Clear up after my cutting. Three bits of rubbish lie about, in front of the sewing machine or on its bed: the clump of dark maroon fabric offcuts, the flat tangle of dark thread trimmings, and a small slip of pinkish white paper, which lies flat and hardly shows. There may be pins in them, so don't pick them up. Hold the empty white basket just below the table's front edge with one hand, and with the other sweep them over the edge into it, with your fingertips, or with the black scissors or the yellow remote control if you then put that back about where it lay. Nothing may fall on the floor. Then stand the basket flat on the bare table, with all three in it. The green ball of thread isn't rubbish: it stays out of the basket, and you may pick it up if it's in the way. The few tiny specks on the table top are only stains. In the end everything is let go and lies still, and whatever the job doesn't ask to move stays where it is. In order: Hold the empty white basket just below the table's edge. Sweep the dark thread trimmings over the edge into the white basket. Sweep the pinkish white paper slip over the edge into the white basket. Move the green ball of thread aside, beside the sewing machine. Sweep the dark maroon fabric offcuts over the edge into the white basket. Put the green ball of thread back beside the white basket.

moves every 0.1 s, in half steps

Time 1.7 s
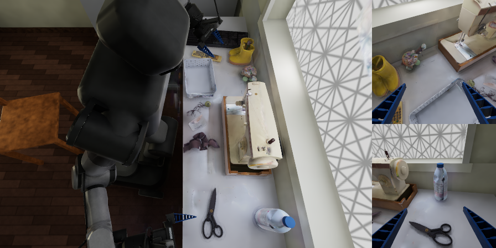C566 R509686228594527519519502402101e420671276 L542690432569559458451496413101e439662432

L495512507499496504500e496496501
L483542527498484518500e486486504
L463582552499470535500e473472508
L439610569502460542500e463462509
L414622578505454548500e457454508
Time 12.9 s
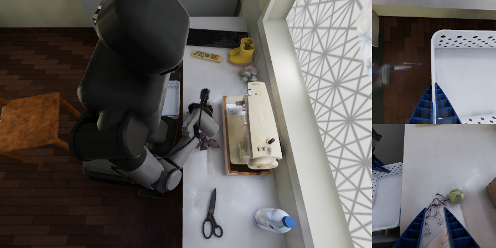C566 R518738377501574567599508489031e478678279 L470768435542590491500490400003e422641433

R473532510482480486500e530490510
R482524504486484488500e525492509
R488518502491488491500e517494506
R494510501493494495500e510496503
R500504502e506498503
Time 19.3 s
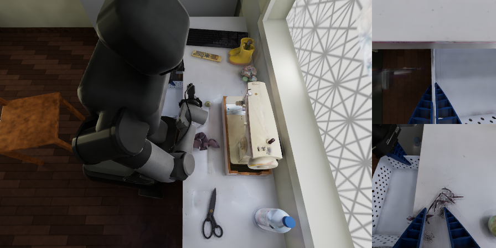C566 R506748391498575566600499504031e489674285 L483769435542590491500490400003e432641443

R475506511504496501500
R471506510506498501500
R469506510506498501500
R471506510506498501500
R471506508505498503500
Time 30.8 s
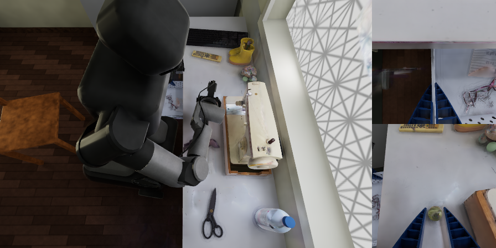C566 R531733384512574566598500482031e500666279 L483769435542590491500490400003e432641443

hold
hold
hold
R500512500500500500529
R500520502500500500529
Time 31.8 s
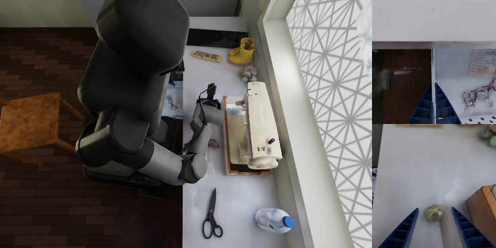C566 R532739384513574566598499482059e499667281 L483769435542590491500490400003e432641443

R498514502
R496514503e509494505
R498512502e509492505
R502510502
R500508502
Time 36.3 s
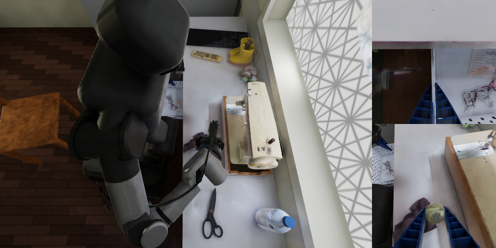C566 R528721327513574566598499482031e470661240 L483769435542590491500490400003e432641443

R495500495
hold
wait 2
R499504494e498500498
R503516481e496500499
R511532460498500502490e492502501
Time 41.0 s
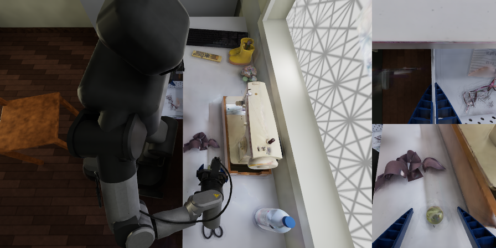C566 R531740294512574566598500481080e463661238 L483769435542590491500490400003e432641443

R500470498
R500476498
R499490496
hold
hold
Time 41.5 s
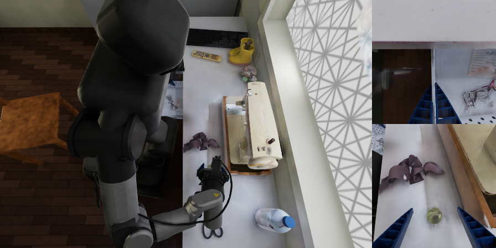C566 R531736294512574566598500482080e462660237 L483769435542590491500490400003e432641443

hold
R491500509498496502500e502500500
R473502540490486503500e513502504
R457500570482474504500e523506509
R449494588480466503500e534508513
R455488583480468499500e538506515
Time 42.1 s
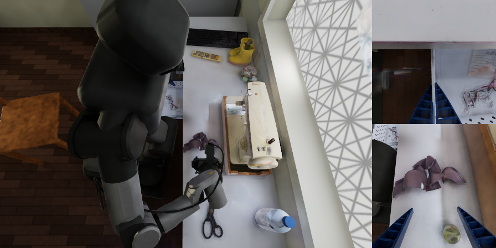C566 R522737306499583556600502498080e466661238 L483769435542590491500490400003e432641443

R465486565481474495500e532504512
R479488541487482494500e521502509
R491494519495492497500e511500505
R499498506
hold
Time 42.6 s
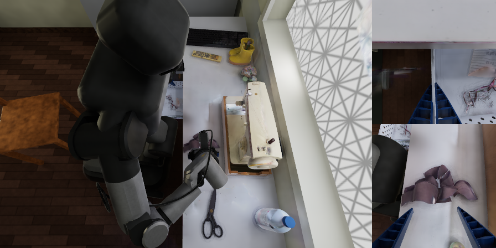C566 R518735314496587550600500508080e470661240 L483769435542590491500490400003e432641443

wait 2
R502510502 L496500501
R502522502 L492498501
R500530500 L488498502
R498528500 L488500502
R496528501 L490500501
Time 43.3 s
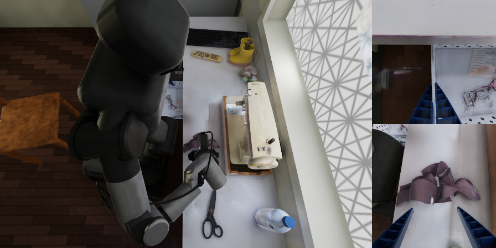C566 R519740313496587550600500508080e470663241 L481768435543590491500490400003e430641442

R498530502 L488498502
R498532502 L486498502
R498528500 L488500502
R496522501 L494500501
R498518500
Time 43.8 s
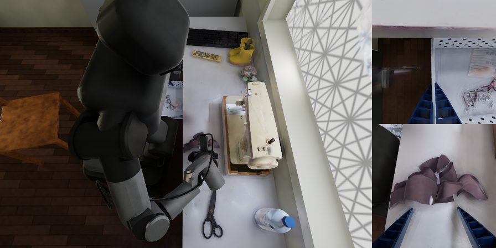C566 R519746314496587550600500508080e470665244 L480768435542590491500490400003e429641440

R500510514
R501504524500498500500
R502500532
R502502526
R502500528502498500500
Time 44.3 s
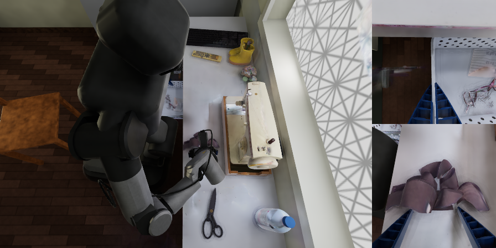C566 R519747319496587550600499509080e472667247 L479768435542590491500490400003e429641440

R502500528502496502500
R504500530
R504500526
R502502528500498500500
R502502528
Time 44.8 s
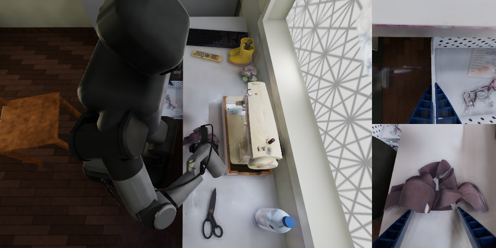C566 R520747326495586550599500511080e475669251 L479768435542590491500490400003e429641440

R502500532500496500500
R502500526
R502500526
R502502528500496500500
R502500532
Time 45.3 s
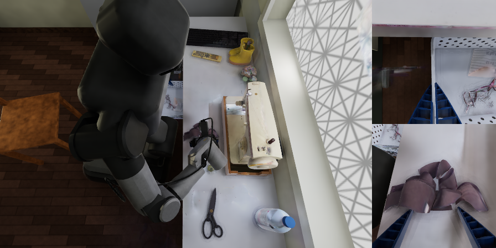C566 R520747333494586550599500513080e478670256 L479768435542590491500490400003e429641440

R502500526
R500500526502498500500
R500502528
R502500532500496500500
R502500528
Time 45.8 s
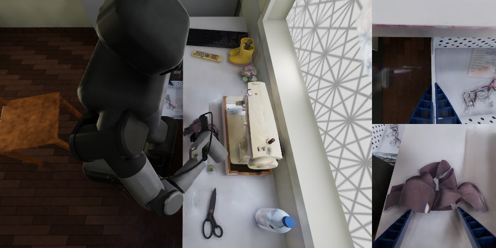C566 R521747340493586551599500515080e480672260 L479768435542590491500490400003e429641440

R502500526
R500502528500498502500
R500500532
R500500526502496500500
R500500526
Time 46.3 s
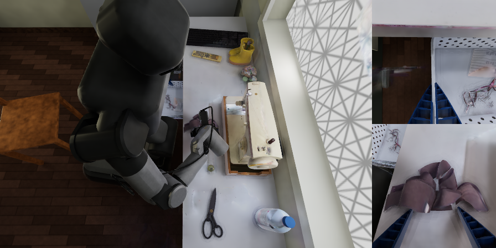C566 R521747347491585551599500517080e482673265 L479768435542590491500490400003e429641440

R500500528
R500498530
R498500527500496500500
R497500525
R499500522
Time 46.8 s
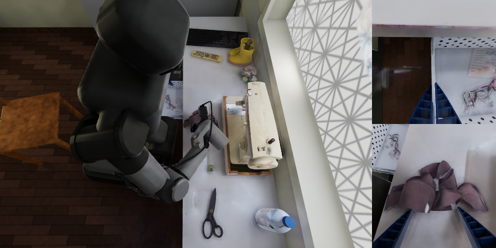C566 R521747353490585552598500519080e484673270 L479768435542590491500490400003e429641440

R499502520
R498502518
R498500516500498500500
R498500514
R498500512
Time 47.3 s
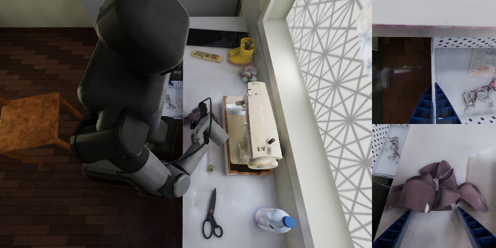C566 R520747357490585551598500520080e485674273 L479768435542590491500490400003e429641440

R497500510502498500500e514494500
R499500510e516492500
R501502506
R499502508500500502500
R499500510
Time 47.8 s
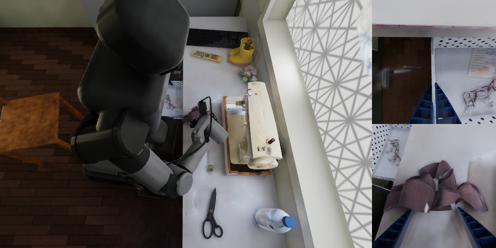C566 R520747359489585552598500520080e487673273 L479768435542590491500490400003e429641440

R499500508502498500500
R499500508
R497500508
R497500510502500502500e512494500
R499500510e514492498
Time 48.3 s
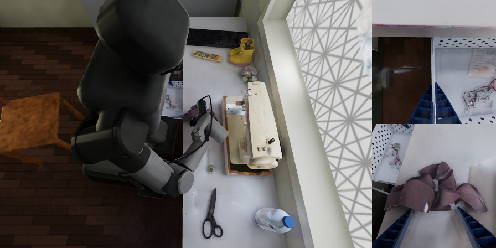C566 R519747362488584554598500521080e488673274 L479768435542590491500490400003e429641440

R501502504
R499500506
R499500508502498500500
R499500508
hold
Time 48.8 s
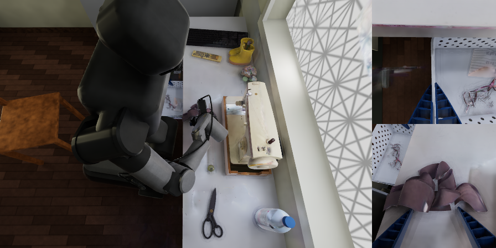C566 R519747363488583554598500522080e489672275 L479768435542590491500490400003e429641440

hold
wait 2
R498500512502500502500
R495500523504498501500
R492500529506498501500
R491500525
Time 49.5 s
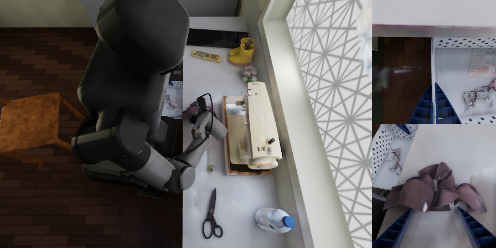C566 R518747367487582556597500523080e490672277 L479768435542590491500490400003e429641440

R489500526504498501500
R488500528506496501500e512496511
R488500528506498503500e514494510
R493502521
R489502522504498499500
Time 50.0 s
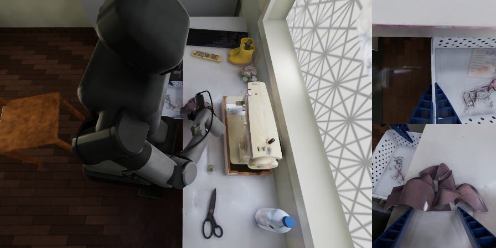C566 R516747373485579559597500524080e491672280 L479768435542590491500490400003e429641440

R485500524504496501500
R483500525504496501500
R485500524504498501500
R485500522504498501500e509496507
R481502523505498503500e511494507
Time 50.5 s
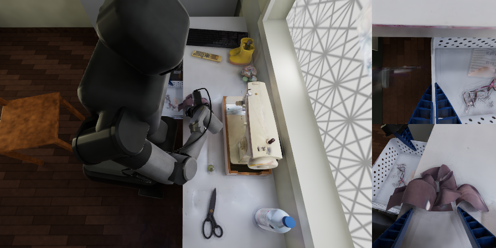C566 R512747380483576563596500526080e491672284 L479768435542590491500490400003e429641440

R483502521504498501500
R484502518
R481500521504498501500
R479500521
R477502521504498501500
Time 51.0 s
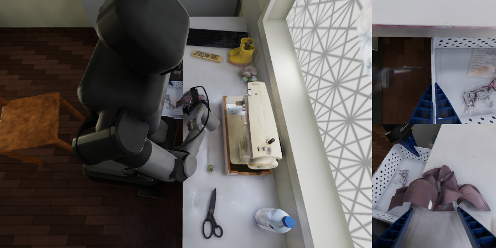C566 R508747385481574565596499528080e491673286 L479768435542590491500490400003e429641440

R478502519e505498503
R478502517505500503500e506496501
R478500515
R478502515502500502500
R478498517
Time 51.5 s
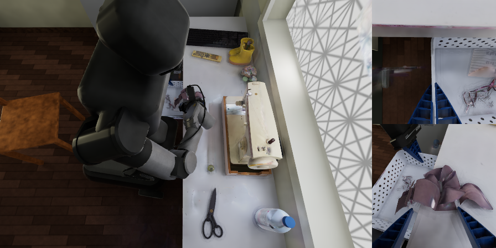C566 R503747389480572567596500528080e491673287 L479768435542590491500490400003e429641440

R476500517506500501500
R472500518508500501500
R468500517508500503500e494504501
R474498516506500503500e500500500
R477500511506498503500
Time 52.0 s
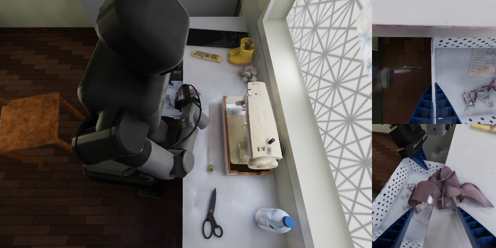C566 R497747394479567571596500528080e488674288 L479768435542590491500490400003e429641440

R476500513508500503500
R472502514506500503500
R471502512506500503500
R477500511
R477502509504500501500
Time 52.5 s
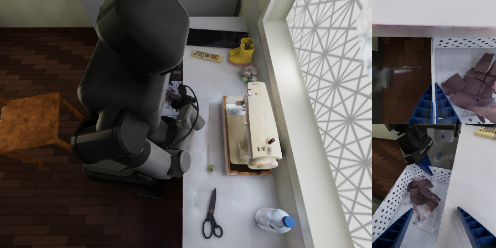C566 R491747397478563575596499528080e485676288 L479768435542590491500490400003e429641440

R477500509
R477500509503500504500e500500500
R481498509e504498499
R490488499
R495476495
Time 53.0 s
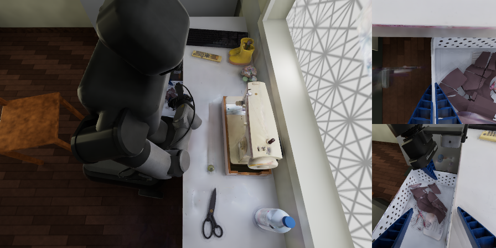C566 R487747398478561576596501528080e485676288 L479768435542590491500490400003e429641440

R497472490
R497472490
R497472490
R499484494
R502494498
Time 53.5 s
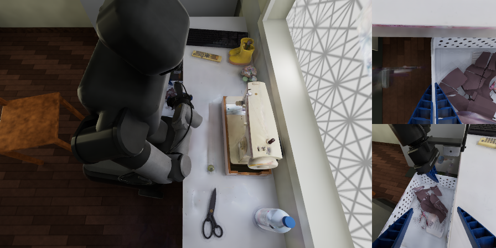C566 R486740397477561576596500528080e486675283 L479768435542590491500490400003e429641440

hold
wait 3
R511504488500504500500e496500488
R536512457499510504500e491502467
R569522412495520509500e482500440
R596530364491530511500e472496413
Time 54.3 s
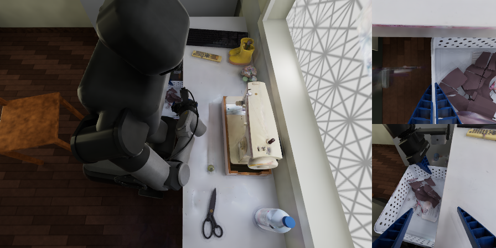C566 R496743384482562576598504519080e483674275 L479768435542590491500490400003e429641440

R611530321489534512500e463488394
R614524286487536510500e454476383
R610508261486536504500e447462378
R595490249488532498500e443448381
R577470253487526494500e443438391
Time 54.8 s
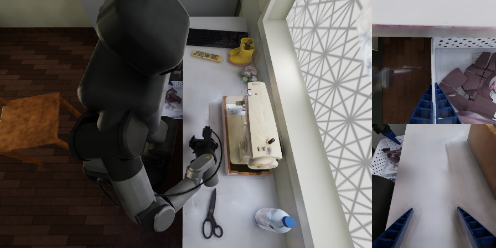C566 R522744328501569572599508491080e472666247 L479768435542590491500490400003e429641440

R556456276487520492500e447434408
R541448315486514490500e454436428
R525454361489510491500e464448446
R513468419493504495500e478466469
R502488467e490486487
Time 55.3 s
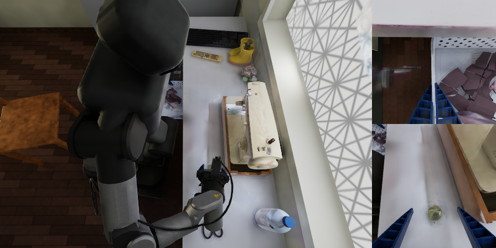C566 R531734293512575565598500482080e464654232 L479768435542590491500490400003e428641440

R497498494
R496500501
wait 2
L480502501e486500488
L442502504e460498457
L424500506e452496448
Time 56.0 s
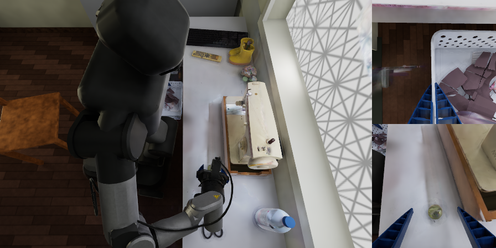C566 R530734292512575565598500482080e464654232 L473768434543590490499490401003e425641436

L453498509e474496469
L489498506
hold
hold
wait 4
L499492504e499490506
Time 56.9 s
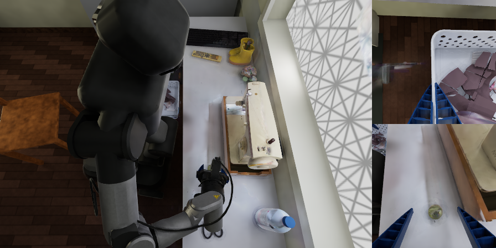C566 R530734292512575565598500482080e464654232 L469768435543590491500490400003e421639433

L494466515502498500497e491466511
L487432526504498499497e482432515
L484406530e480406515
L487392522e484392514
L491390507e491388511
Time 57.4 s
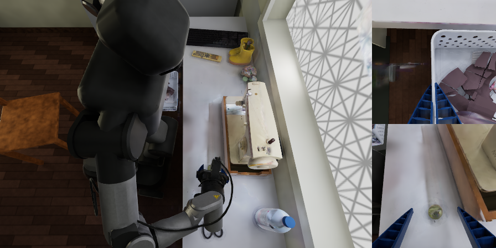C566 R530734292512575565598500482080e464654232 L468748440544590493501492400003e419622436

L493402491e501398508
L494424483499502504497e507418505
L496452484e506448503
L499480496e502478502
L498496500
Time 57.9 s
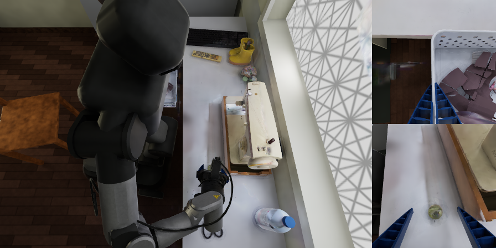C566 R530734292512575565598500482080e464654232 L467734437542590492501491400003e419607437

hold
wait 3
L504500499498502498497e500504500
L522500497497504494497e500512502
L548500497494506489497e501522504
L572498492492508485497e501534506
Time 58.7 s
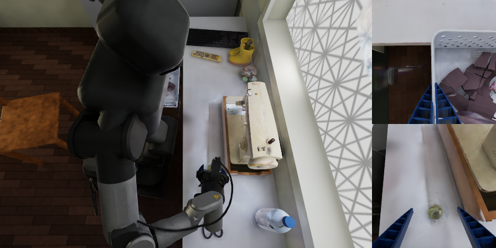C566 R530734292512575565598500482080e464654232 L473734436546588488497488401003e419610438

L585498490492512483497e503544506
L595496487491514481497e505552507
L597496489490516483497e509558509
L596498491490516485497e513564508
L593500499494516489497e517568508
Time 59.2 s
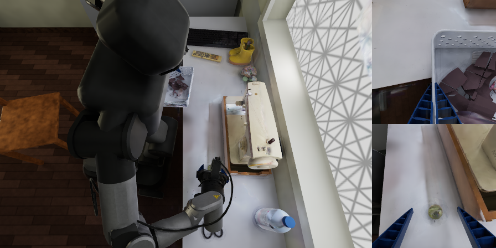C566 R530734292512575565598500482080e464654232 L495733433554580474482480404003e421623439

L585504504497514494497e521568507
L579508515500510500497e527570506
L575510528503504504497e531570506
L570512539505500507497e535568503
L563512548507494509497e536564501
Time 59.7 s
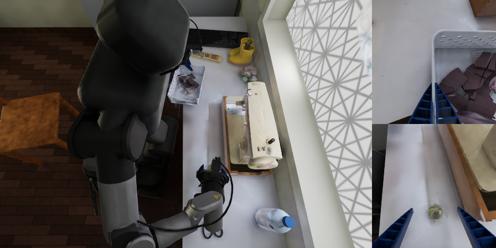C566 R530734292512575565598500482080e464654232 L512737440549583472479480404003e428639441

L558510555512488511497e536558499
L552508557512484511497e536552499
L546504556509484509497e536546499
L538502553509482507497e532538498
L531502546509482507497e526532496
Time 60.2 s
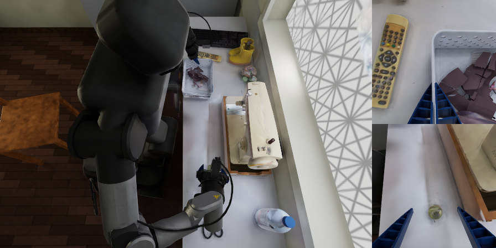C566 R530734292512575565598500482080e464654232 L522739454543590488495488401003e436650440

L523500533505486505497e522524497
L515498518502492502497e514514498
L507500507e504506499
hold
hold
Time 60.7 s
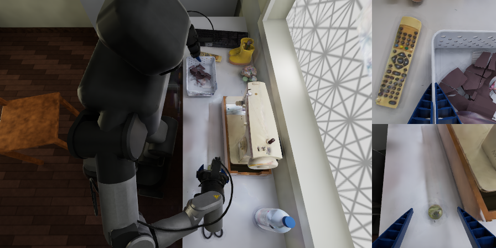C566 R530734292512575565598500482080e464654232 L524739458542590491501490400003e439653440

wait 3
L500504498
L500506498
L500508498
L502508500
L502508500
L502508500
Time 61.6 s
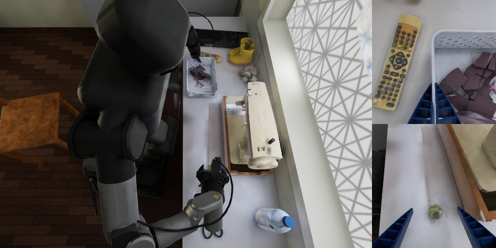C566 R530734292512575565598500482080e464654232 L524741458542590491501490400003e439654440

L500508500
L500508500
L500504498
hold
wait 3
L500502500500502500527
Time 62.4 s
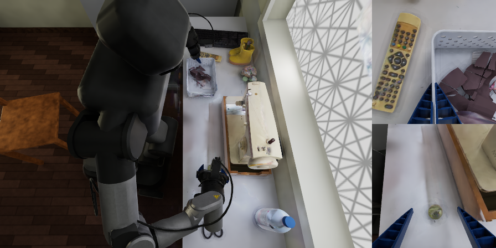C566 R530734292512575565598500482080e464654232 L524742458542590491500490400006e440655440

L500500500500502500527
L500500500500500500521
hold
hold
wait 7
L487472506500498500500e484488498
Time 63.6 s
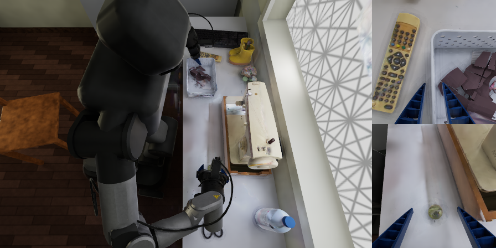C566 R530734292512575565598500482080e464654232 L524741458542590491500490400029e439654439

L460410516498496498500e451458495
L434362519500498498500e426430492
L440382516504502501500e438434490
L467444507e471468494
L490486501
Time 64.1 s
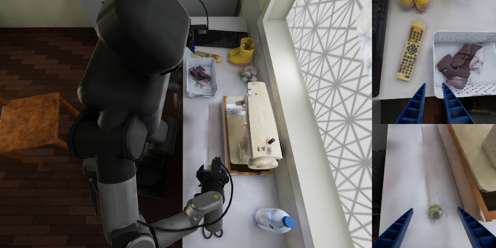C566 R530734292512575565598500482080e464654232 L514719460542590491500491400029e428643438

hold
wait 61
R502516500e499510508
R505552503502502498500e506532525
R504582512e510546541
R496572515e511540537
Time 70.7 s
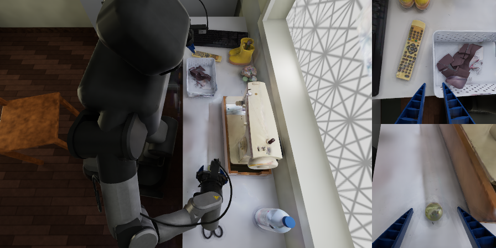C566 R531742293513574566598499482080e464659236 L514719460542590491500490400029e428643438

R497534510e507520519
R502508502
hold
hold
hold
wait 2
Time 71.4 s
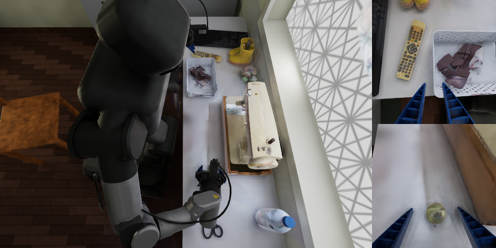C566 R530747294513574566598500481080e465661238 L514719460542590491500490400029e428643438

R502500502498498500460
R502500500498498500460
R500498502500500502460
R496500503500500502475
R498500500500500500487
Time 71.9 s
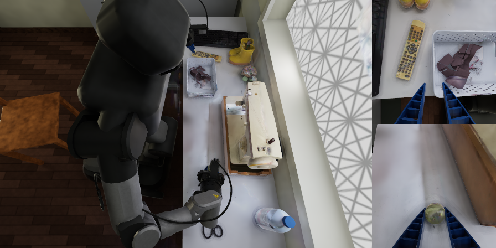C566 R531747294513574566598500481031e465661238 L514719460542590491500490400029e428643438

R500500500500500500492
R500500500500500500492
R500500500500500500492
R500488500
R500476500
R500470498
R498478498
